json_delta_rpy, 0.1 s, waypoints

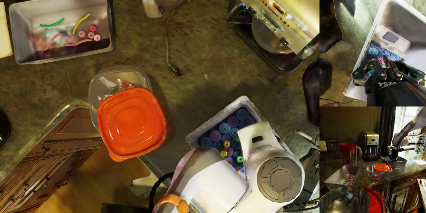R 395 -305 33, 0 -1 -100, -92 39 0, 29. Camera 468 -213 999, 5 16 -99, 6 -99 -16

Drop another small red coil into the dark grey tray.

{"arm": {"position": {"x": -0.2, "y": 0.1, "z": -7.2}, "rotation": {"roll": 0.2, "pitch": 0.3, "yaw": 0.0}, "grip": 0.34}}
